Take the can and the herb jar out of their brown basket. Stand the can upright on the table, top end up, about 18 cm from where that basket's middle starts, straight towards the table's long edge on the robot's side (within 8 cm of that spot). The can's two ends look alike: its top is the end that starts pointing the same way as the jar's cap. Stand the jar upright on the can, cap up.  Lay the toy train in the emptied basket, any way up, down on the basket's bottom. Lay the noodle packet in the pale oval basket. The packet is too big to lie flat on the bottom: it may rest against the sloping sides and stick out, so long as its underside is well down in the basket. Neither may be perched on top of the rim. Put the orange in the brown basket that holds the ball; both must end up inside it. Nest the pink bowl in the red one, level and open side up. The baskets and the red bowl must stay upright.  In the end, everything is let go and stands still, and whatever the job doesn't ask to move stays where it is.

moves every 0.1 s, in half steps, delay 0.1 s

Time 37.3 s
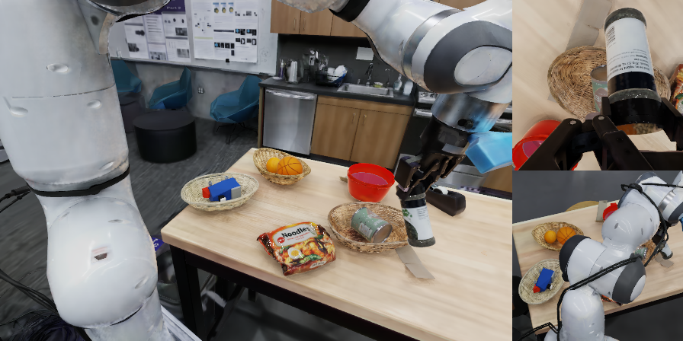C530 R581577360493598520407501464049e472486323

R579518459538492516490
R580522457538492516490
R582524459537492515490
R580532460538490514490
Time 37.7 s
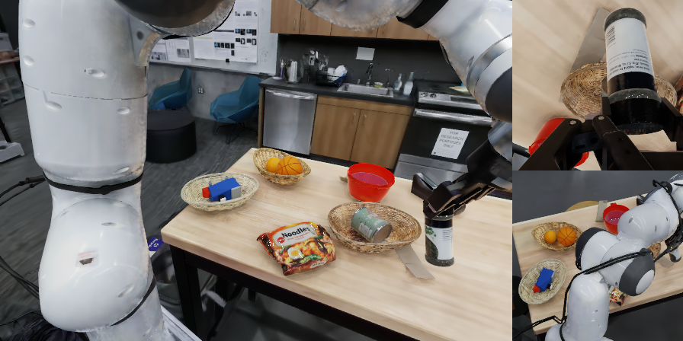C530 R591581350485592537406499465049e484491325

R578534466538490514490
R571534471535490511490
R561524483529490509490
R550520493526490506490
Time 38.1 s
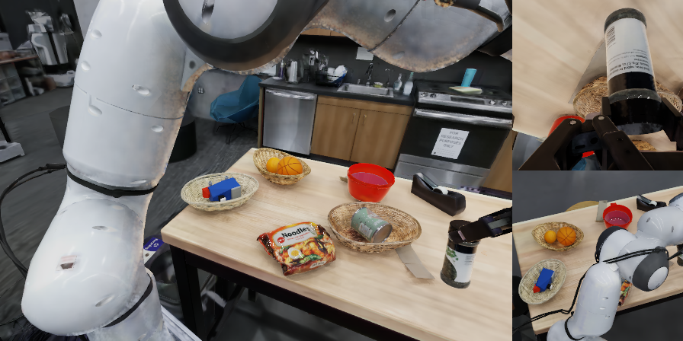C530 R599588341479584550406498465049e499500323

R543514502525490505490
R537510505523490504490
R532506506523492504490
R527502505522492502490
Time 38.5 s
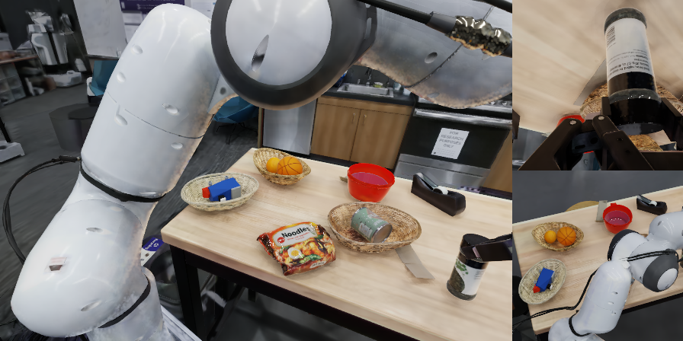C530 R604592338476579557407497464049e507507321

R523500506520492501490
R521500510518492500490
R517500511518492500490
R515500513518492500490
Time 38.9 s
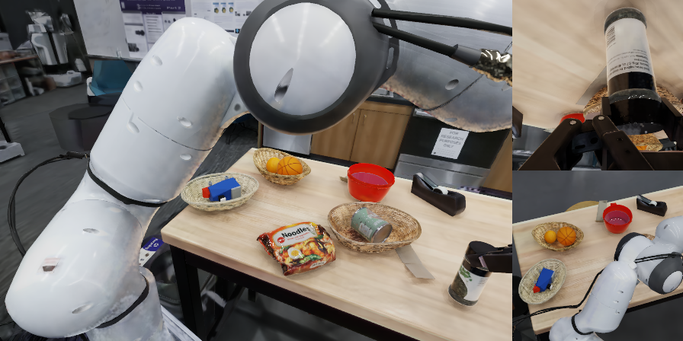C530 R606595337474575560407497464049e511512319

R513496513516492500490
R511492515514492499490
R510486516513492497490
R509484518511492496490
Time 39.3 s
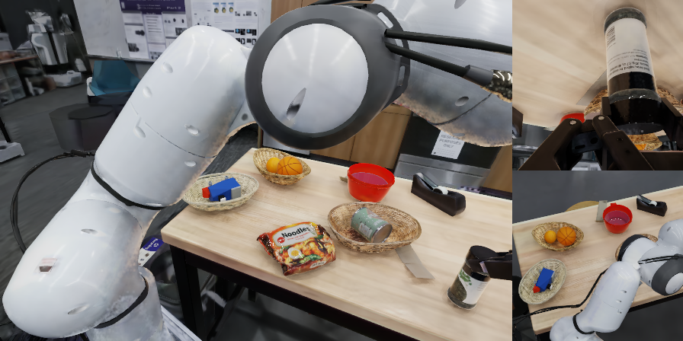C530 R607597336473573562407496463049e514514318

R509482518511494496490
R507482516511494496490
R505486512510494498490
R505492507506496499490
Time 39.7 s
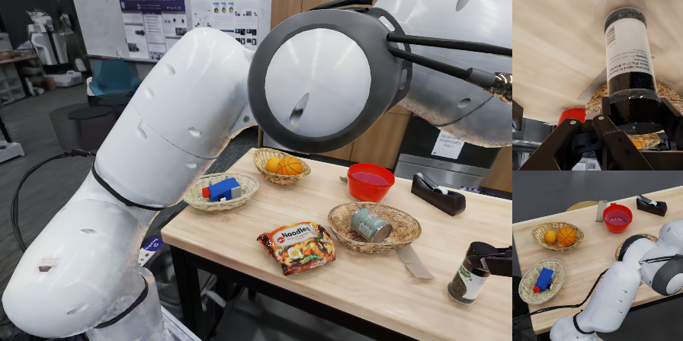C530 R608596338472572564408498462049e514515317

R503498503
hold
hold
hold
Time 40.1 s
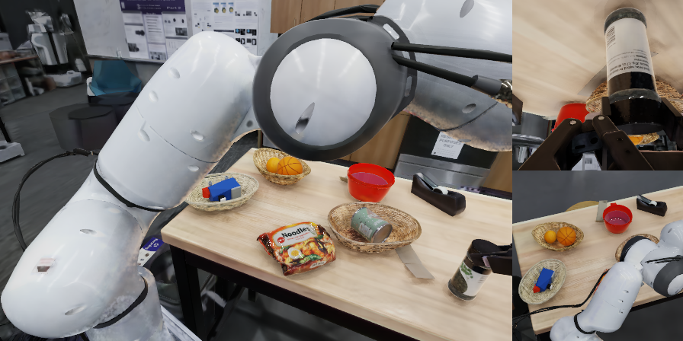C530 R608595338472570565408499460049e515516317

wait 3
R498504499
R500508497
R499514494497500500490
R501522493
R501524493
